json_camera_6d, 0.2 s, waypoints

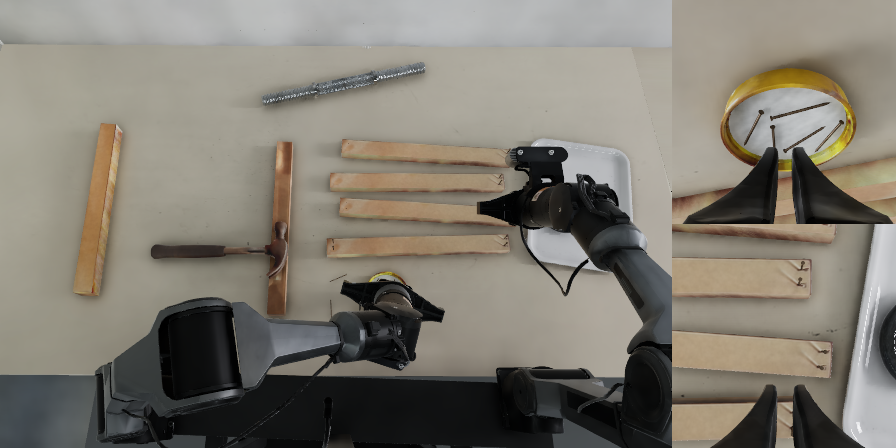R 305 -27 800, 0 -2 100, 100 0 0, 9. L 94 118 819, 7 -8 99, -96 -27 5, 9. Camera 851, 0 -34 -94
{"right": {"position": [0.305, -0.027, 0.800], "rotation": [-0.003, -1.000, -0.016, 1.000, -0.003, -0.002], "gripper": 0.009}, "left": {"position": [0.094, 0.118, 0.819], "rotation": [-0.263, 0.960, 0.100, -0.962, -0.269, 0.049], "gripper": 0.009}}

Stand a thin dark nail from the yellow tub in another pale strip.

{"right": {"position": [0.305, -0.027, 0.801], "rotation": [-0.002, -1.000, -0.017, 1.000, -0.002, -0.004], "gripper": 0.008}, "left": {"position": [0.100, 0.115, 0.828], "rotation": [-0.244, 0.965, 0.100, -0.965, -0.251, 0.070], "gripper": 0.008}}
